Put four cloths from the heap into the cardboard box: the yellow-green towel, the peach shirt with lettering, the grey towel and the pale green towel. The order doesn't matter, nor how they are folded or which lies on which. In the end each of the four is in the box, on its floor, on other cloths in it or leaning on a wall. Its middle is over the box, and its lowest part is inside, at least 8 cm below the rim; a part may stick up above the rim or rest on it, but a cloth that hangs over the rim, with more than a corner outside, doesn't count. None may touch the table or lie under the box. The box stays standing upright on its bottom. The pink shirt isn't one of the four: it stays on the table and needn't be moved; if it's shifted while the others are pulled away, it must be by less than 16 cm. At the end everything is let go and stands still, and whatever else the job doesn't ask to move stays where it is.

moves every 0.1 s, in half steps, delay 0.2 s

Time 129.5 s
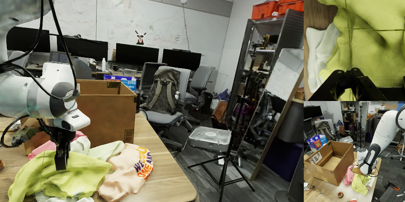C516 R436603371499600500469500595031e440444306

R510484492499500499473
R510484492499500499478
R510484492499500499478
R508486491499500499478
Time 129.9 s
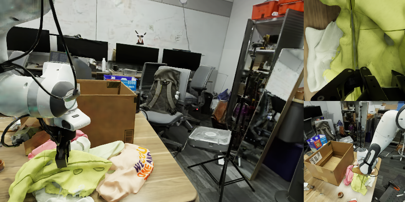C516 R437602371499600501469499595021e440444306

R507488490
R504492487
R501496490
R500500492
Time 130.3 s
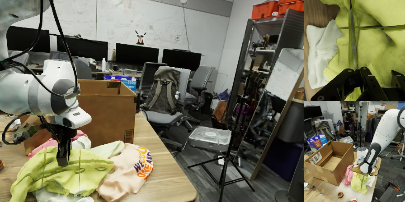C516 R438600371500600500470500595021e440443305

R498502496
hold
hold
hold
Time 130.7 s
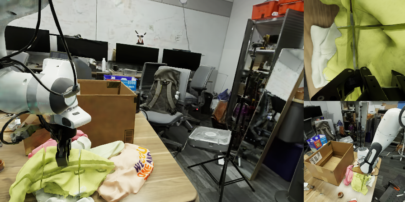C516 R438600370500600500470500595021e440442304

hold
hold
hold
hold
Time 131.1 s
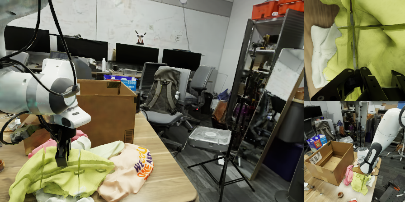C516 R438600370500600500469500595021e440442304

hold
hold
hold
hold
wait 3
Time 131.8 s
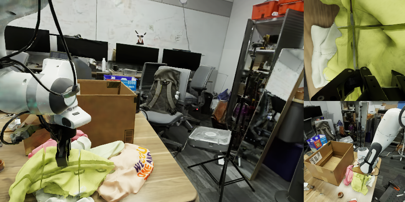C516 R438600370500600500469500595021e440442303

R500482503
R500460503
R500432503
R500406500
R497376497
R497358492
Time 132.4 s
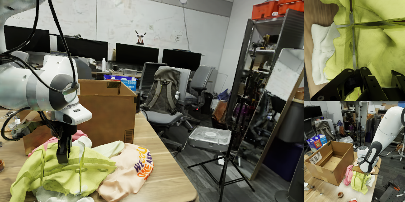C516 R438595371500600500470500595021e439439299

R498344487
R501338484
R503352481
R503368481
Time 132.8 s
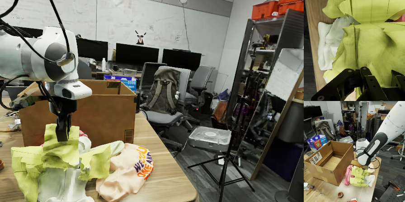C516 R437575373500600500469500595021e437432285

R505402483
R504428487
R504460490
R504480493
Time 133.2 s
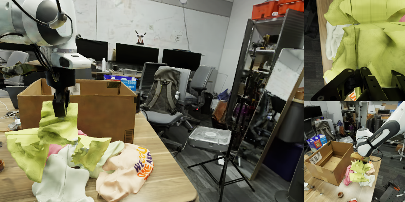C516 R437558371500600501469499595021e436428272

R503492494
R504496496
R503496497
R504496498
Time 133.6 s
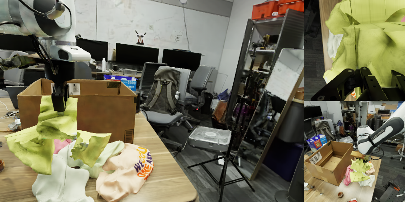C516 R437556371500600501469499595021e436427269

R504496498
R504496501
R503496500
hold
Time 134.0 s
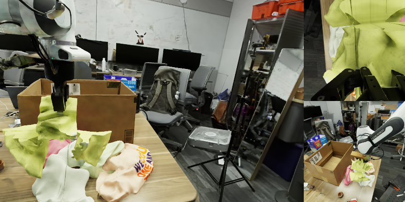C516 R437556370500600500469500595021e435427269

hold
hold
hold
hold
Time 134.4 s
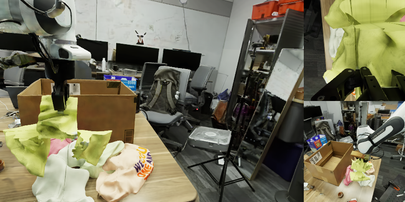C516 R438555370500600500469500595021e435427269

R500478500
R500454500
R500404500
R499364501
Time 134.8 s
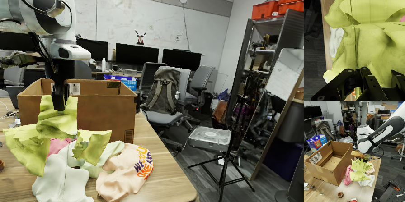C516 R438554370500600499469501595021e435427267

R499330501
R497314500
R492314515
R487320529
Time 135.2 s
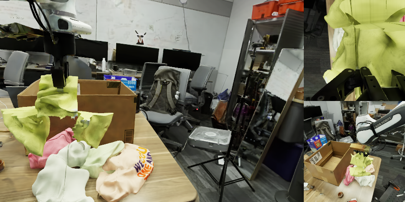C516 R438532371501600499470501595021e434426258

R475348575506500503490
R466376618510498504490
R456426658513498504490
R451468685514500505490
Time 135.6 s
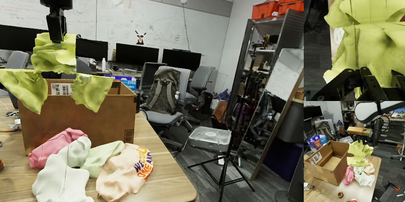C516 R436504376501600504468496595021e433426255

R446502702514500505490
R445516718516502504490
R445520723519502503490
R448518726520502502490
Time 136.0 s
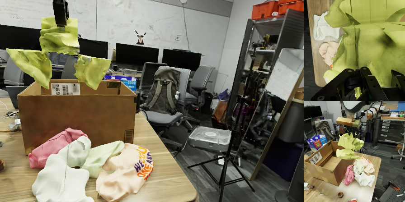C516 R428498399498599512466488593021e434428270

R450516727521502500490
R450514727523504499490
R450530725524504497490
R448546723525504499490
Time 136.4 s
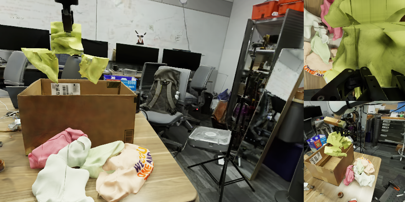C516 R421498426496598521464479591021e435436292

R456584700521504498490
R462614679515504498490
R472646637508504497490
R481664607504504496490
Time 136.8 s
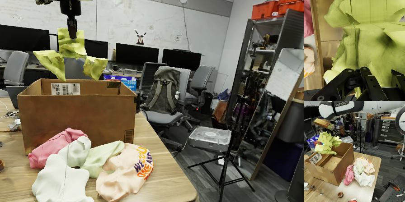C516 R414506450494596528464472589021e433449311

R488674576501506496490
R493676553501506493490
R495674538501504493490
R494672530501504493490
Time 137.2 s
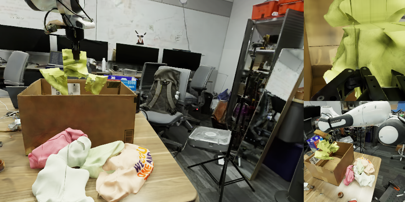C516 R413531460494597525464474590021e432463323

R495674523501504493490
R497678519501504493490
R496672516501504493490
R495662514501504493490
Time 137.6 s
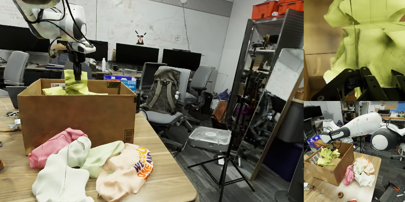C516 R412558462494597522464478591021e431474330

R495642514501504493490
R494622519501502493490
R494594522504502493490
R494576524504502493490
